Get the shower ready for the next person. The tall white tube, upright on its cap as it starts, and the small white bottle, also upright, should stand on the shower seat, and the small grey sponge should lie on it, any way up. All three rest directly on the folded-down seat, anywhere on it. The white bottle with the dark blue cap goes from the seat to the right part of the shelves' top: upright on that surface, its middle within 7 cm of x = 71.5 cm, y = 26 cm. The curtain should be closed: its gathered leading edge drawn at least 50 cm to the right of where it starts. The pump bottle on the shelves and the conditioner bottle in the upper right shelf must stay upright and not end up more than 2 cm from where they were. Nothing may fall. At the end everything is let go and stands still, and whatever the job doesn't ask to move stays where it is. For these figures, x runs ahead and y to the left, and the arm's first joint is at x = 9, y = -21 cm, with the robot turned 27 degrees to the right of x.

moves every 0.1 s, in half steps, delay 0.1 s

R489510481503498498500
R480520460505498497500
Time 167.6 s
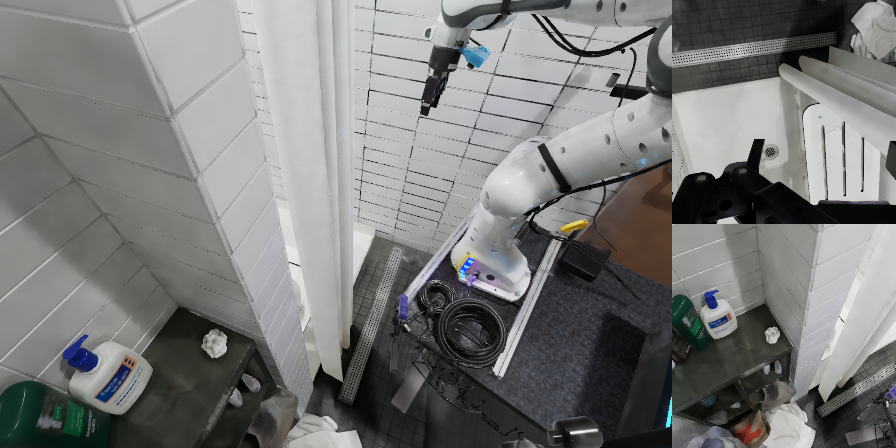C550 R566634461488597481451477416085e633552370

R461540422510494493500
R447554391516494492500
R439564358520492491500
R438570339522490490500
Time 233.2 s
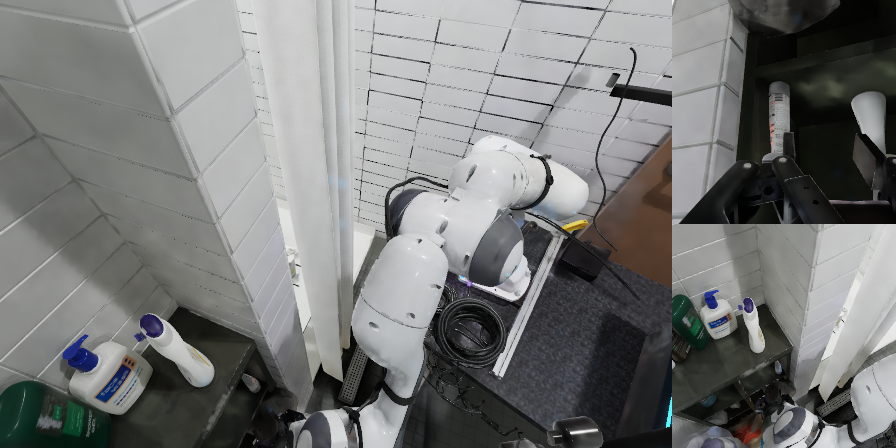C550 R457725284448568551430499429045e545609332

R482486510509500506500
R486490512509500503500
R492496510509500503500
R496500508507498500500
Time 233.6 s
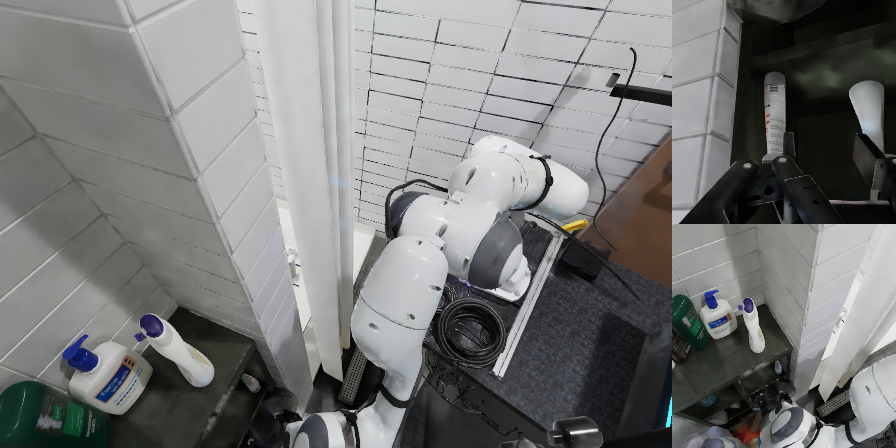C550 R454723285447566552429499430045e545610332

hold
hold
hold
hold
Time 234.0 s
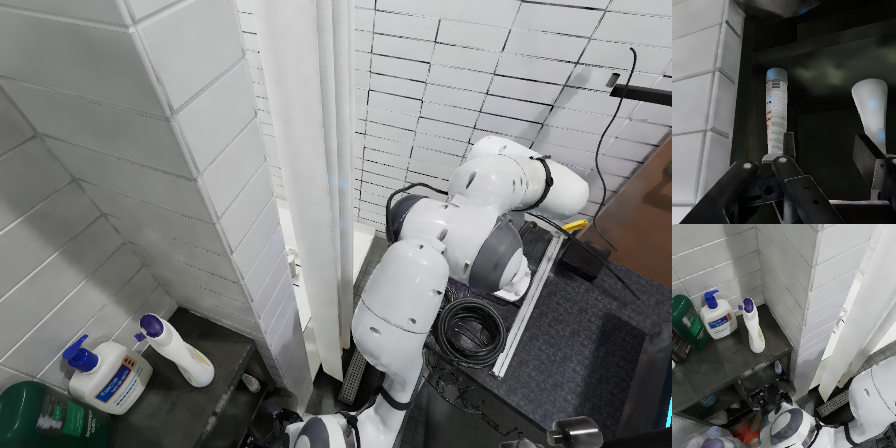C550 R454723285446565554429500429045e546611331

hold
hold
hold
R494516519498508501491
R483532538498514501491
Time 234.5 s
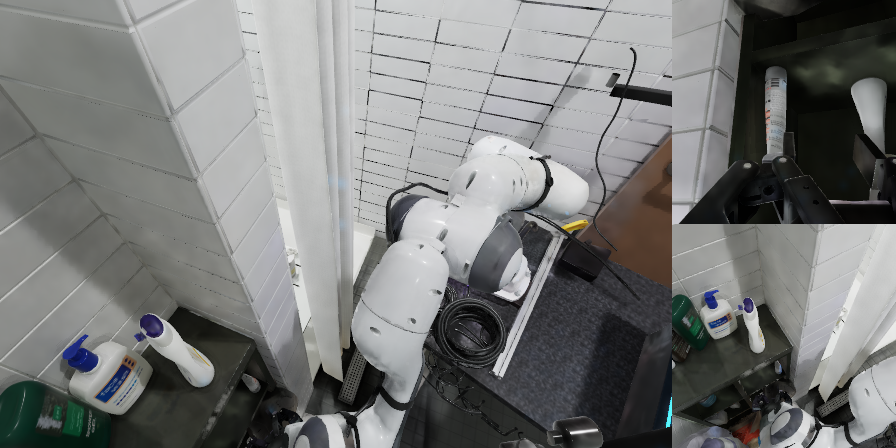C550 R454723285446565554430501429044e545612331

R470556562498524501494
R461576578497534499500
R462586579494538499500
R464586571493538500500
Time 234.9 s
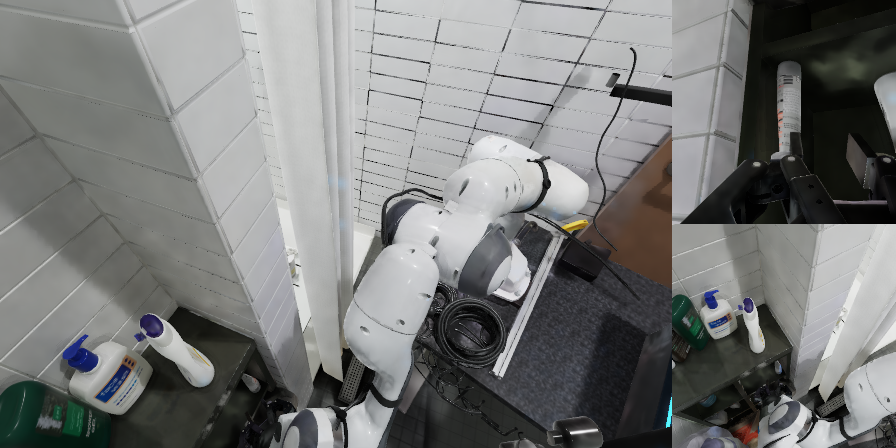C550 R449728294450563560424502435036e543617332

R467582561493534500500
R470578555493534500500
R476566543493526500500
R479556534493518500500
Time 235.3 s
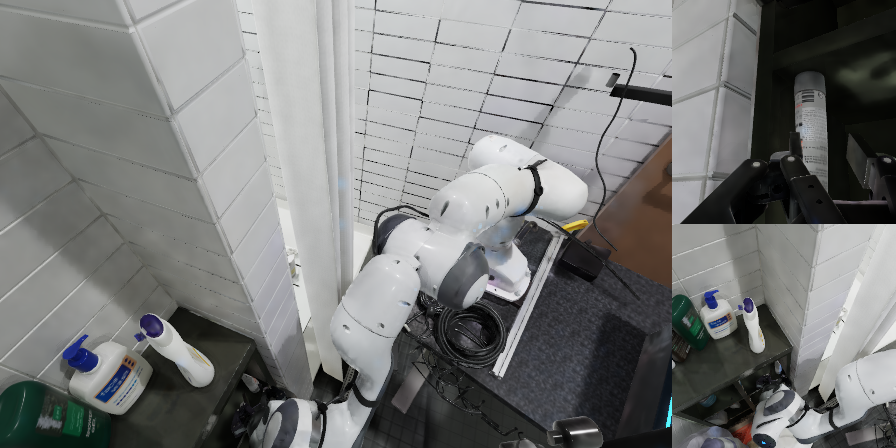C550 R444738305459563566415501447036e541631334

R484546526493510497500
R487538523493508497500
R493526514495506496500
R496518505495506496500
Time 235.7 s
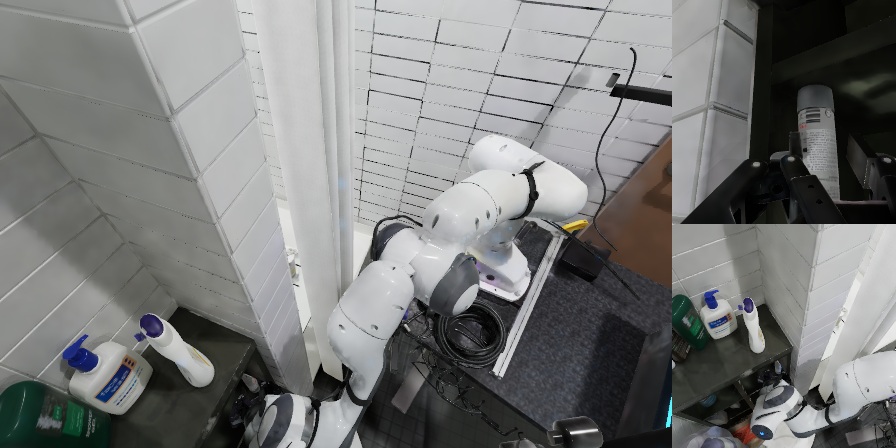C550 R441744310461563568413500450036e541639336

R500514500493504497500
R503510498495504496500e499508503
R504510499495504496500
R504510499495504496500
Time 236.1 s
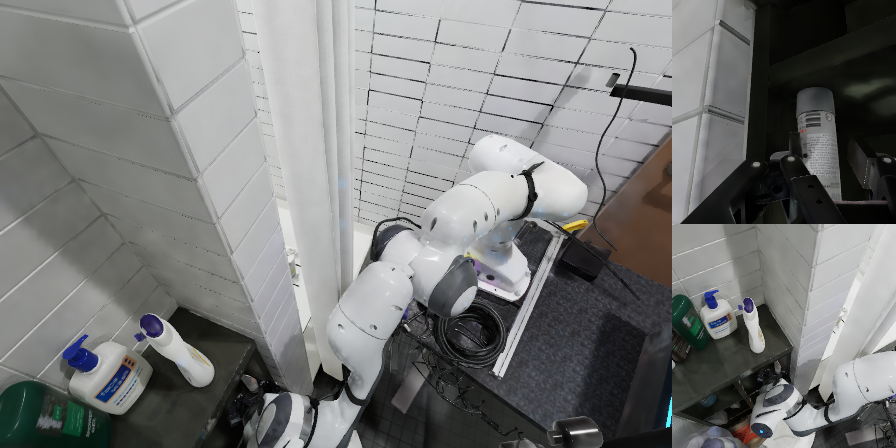C550 R440745311462563568413500451036e541641336

R504510499495504496500
R503508501
R501504502
hold
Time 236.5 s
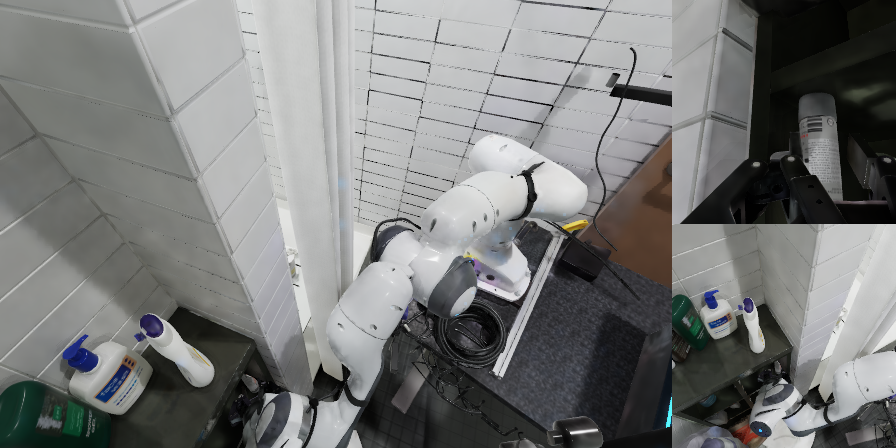C550 R441746310463564567412500452036e541642337

hold
hold
hold
hold
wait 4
